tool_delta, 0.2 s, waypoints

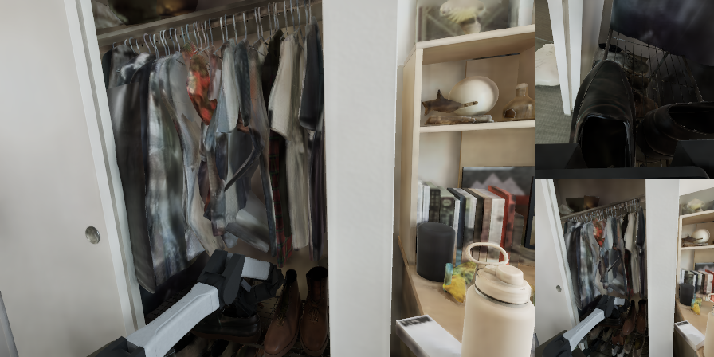R -144 659 876, -76 52 39, 27 -29 92, 27. Camera 492, -1 18 98, 100 6 0

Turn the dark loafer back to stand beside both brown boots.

R533520475497504495499
